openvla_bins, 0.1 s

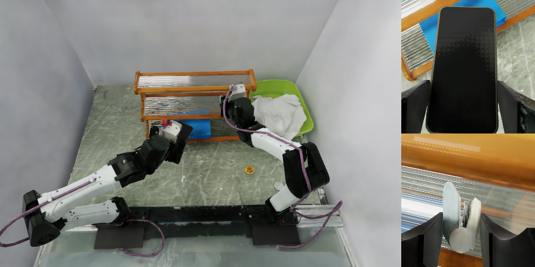R 114 -135 982, -26 -68 69, 96 -23 14, 39. L -109 37 838, 33 -47 82, 90 42 -12, 78. Camera 956, 2 -53 -85

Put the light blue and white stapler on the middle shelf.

128 128 129 128 128 128 108 127 127 130 129 126 122 108
